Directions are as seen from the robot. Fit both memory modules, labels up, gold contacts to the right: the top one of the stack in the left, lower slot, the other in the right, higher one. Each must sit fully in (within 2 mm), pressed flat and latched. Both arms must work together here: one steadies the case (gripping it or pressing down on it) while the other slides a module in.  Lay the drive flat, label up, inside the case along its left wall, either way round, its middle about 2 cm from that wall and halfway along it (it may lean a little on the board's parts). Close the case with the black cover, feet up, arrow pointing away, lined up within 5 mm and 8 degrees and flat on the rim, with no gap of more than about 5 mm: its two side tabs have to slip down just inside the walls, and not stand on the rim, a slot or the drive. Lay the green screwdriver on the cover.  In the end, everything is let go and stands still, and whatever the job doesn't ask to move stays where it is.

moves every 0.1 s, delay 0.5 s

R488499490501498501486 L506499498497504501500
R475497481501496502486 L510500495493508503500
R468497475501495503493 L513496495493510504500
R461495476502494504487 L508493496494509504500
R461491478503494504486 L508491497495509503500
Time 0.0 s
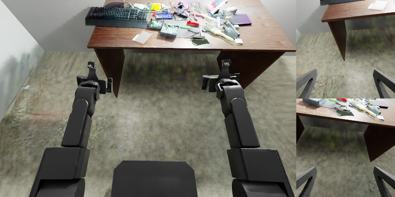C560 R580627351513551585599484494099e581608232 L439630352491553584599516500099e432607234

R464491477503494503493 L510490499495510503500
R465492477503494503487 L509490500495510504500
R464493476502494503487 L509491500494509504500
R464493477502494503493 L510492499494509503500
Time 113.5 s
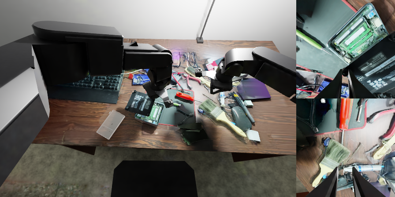C560 R569625330499600500526500597024e620557276 L506632326492600501411493455010e453542313

L504497506
L504498505
L504501504
L504502504
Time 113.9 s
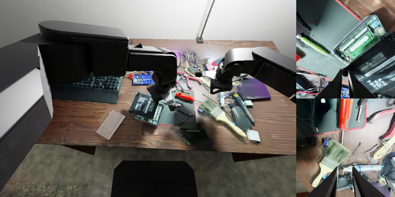C560 R569625330499600500526500597024e620557276 L509633323492600501410493457010e455542313

L504500502e508494501
L503498502e507493502
L503496503
L504493506
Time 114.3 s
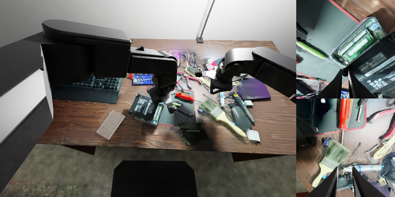C560 R569625330499600500526500597024e620557276 L509635323492600502409493458010e457542313

L504493506
L504495504
L502498502
hold
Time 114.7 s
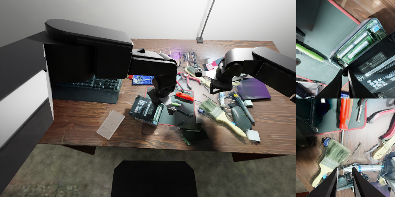C560 R569625330499600500526500597024e620557276 L509637322492600501410493458010e458542313

hold
hold
L502501500
L505503499
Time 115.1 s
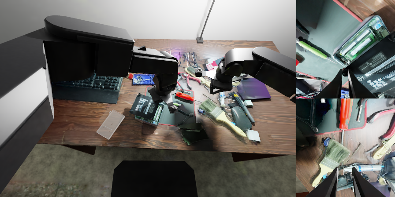C560 R569625330499600500526500597024e620557276 L510635324492600503409494459010e459541313

L507503498
L507505496
L506506496
L505507495
L504508495
L504509493
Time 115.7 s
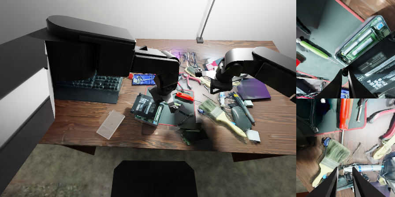C560 R569625330499600500526500597024e620557276 L512635324492600503409494459010e460541313

L503510493
L502510493
L501510494
L501509494
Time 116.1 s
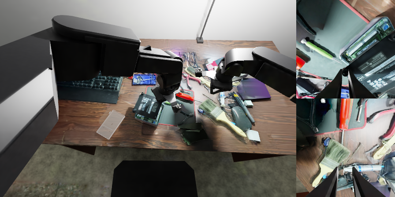C560 R569625330499600500526500597024e620557276 L514635325492600504409494458010e462541313

L503508492
L504506492
L505506492
L504506493
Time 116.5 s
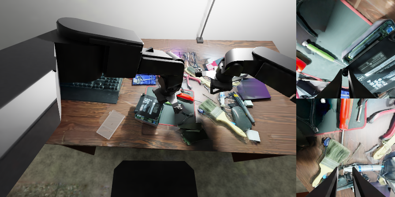C560 R569625330499600500526500597024e620557276 L515637324492600504409494458010e464542312

L504506493
L503506492
L501506493498499498491
L500507493498499498491
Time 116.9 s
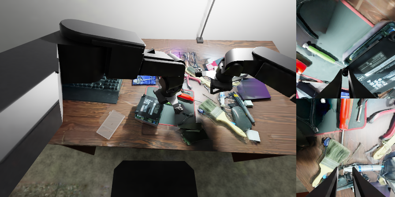C560 R569625330499600500526500597024e620557276 L516638324492600504409494459010e465542312

L496506494497500498491
L494506495497500497491
L492505497498499497491
L488505497498499498491
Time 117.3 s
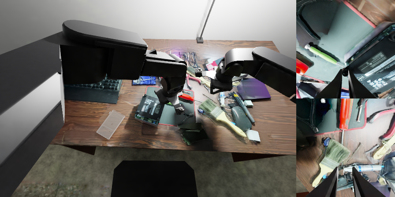C560 R569625330499600500526500597024e620557276 L517638324492600504409495459010e466543312

L488505499498499498491
L490505498498499498491
L491505498499499498491
L491506497
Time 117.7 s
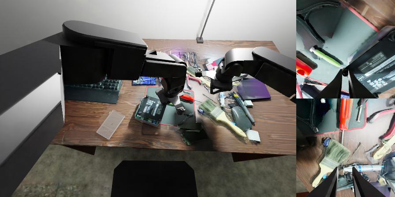C560 R569625330499600500526500597024e620557276 L519638323496600502409498459010e466543312

L491507497
L491507497
L491507497
L491506497
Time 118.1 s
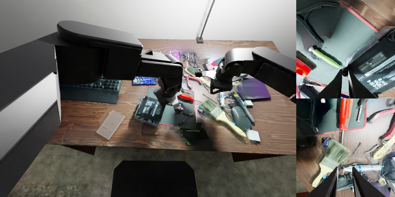C560 R569625330499600500526500597024e620557276 L518639323500600501409500459010e463543312

L491506497
L491506497
L491507497e491508498
L492506497e491508498
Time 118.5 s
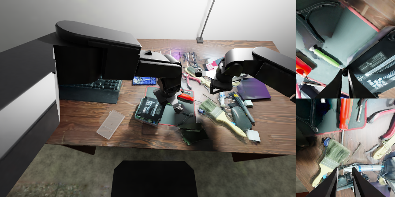C560 R569625330499600500526500597024e620557276 L518639323501600501409502459010e462543312

L494505496
L495503498
hold
hold
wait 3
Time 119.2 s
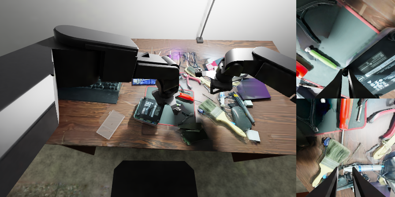C560 R569625330499600500526500597024e620557276 L516641323501600501409501458010e461545312

hold
L501494500
L501488501
L502483503
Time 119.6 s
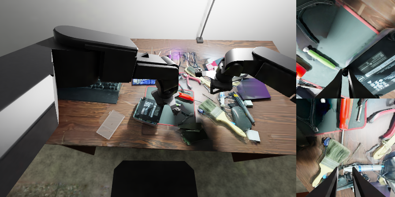C560 R569625330499600500526500597024e620557276 L516641323501600500409501458010e460545312

L504480505
L499480509502501500491
L495482511503501502491
L496487509503500502491
L498490507503500501491
L499491506
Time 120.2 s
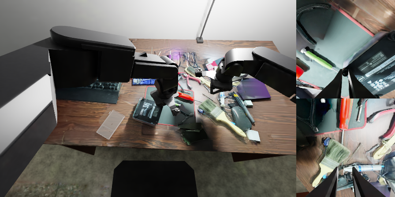C560 R569625330499600500526500597024e620557276 L514639321500600498409499458010e459545312

L497491507502500501491
L499491508
L503494507
L504497506
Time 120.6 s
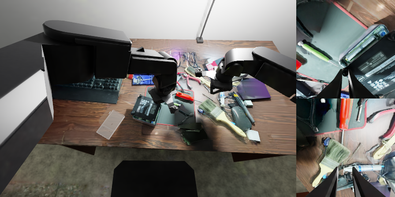C560 R569625330499600500526500597024e620557276 L511636322496600500409496458010e457543313

L504499506
L503499506
L503498504
L503497504
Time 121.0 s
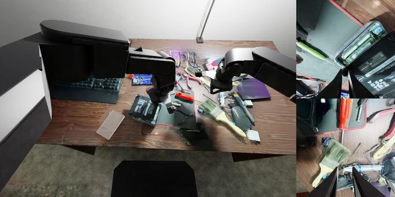C560 R569625330499600500526500597024e620557276 L509636323494600501410495458010e456542313

L503497504
L504497504
L504497504
L503498503
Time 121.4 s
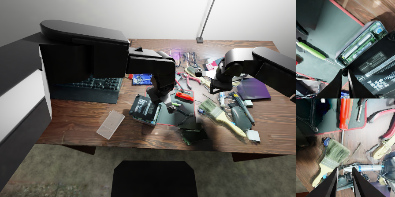C560 R569625330499600500526500597024e620557276 L509636323494600501409495458010e456542313

L503497503
L502497503
L502497503
L503498501
L503500500
L502500499
L503500499
L502500499
L502500499
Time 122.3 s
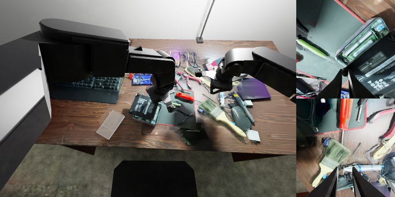C560 R569625330499600500526500597024e620557276 L509635324494600502410495457010e456542313

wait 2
L502501499
L504503499
L505504498
L504506498
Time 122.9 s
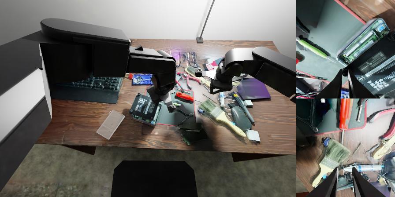C560 R569625330499600500526500597024e620557276 L509635324494600502410496458010e456542313

L502507497
L501508497
L501509496
L501510495
L500509494
L499506495
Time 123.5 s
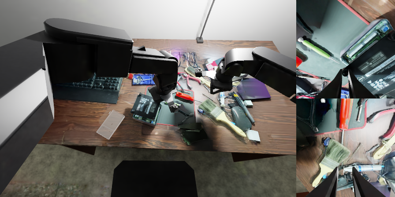C560 R569625330499600500526500597024e620557276 L511635325494600503409496458010e458542313

L499505495
L499505495
L499505495
L499504496
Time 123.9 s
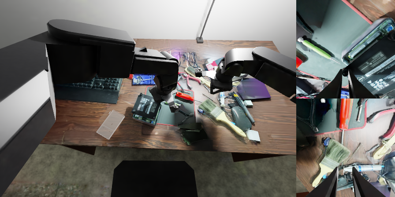C560 R569625330499600500526500597024e620557276 L512637325494600503409496458010e459543313

L499502499
hold
hold
hold
hold
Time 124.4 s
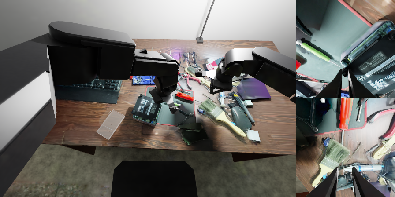C560 R569625330499600500526500597024e620557276 L512638324494600502409496458010e459543312

L501501499
L502502498
L503502497
L504501496
L505501497
L505501497
L505502497
L504502498
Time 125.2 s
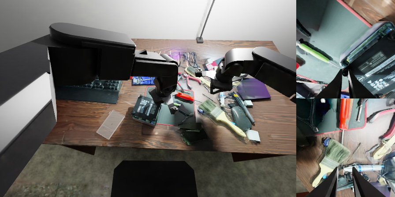C560 R569625330499600500526500597024e620557276 L511639324494600502410496458010e459544312

L503502498
L503503498
L502503498
L502503498
